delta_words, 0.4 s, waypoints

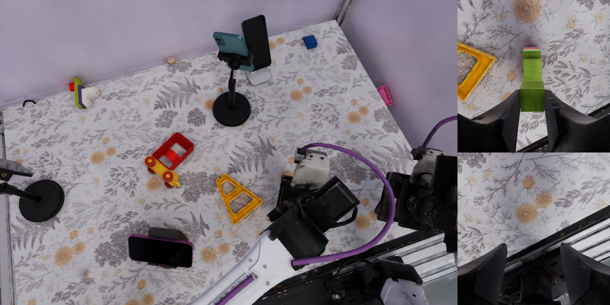R 360 652 102, 9 92 37, 98 0 -22, 61. L 141 661 114, 15 85 51, 98 -4 -22, 24. Camera 782, 0 94 35, 100 0 0

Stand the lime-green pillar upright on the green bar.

R right 0 open 1 L right 2 down 9 away 3 tipaway 2 tipleft 1 close 24
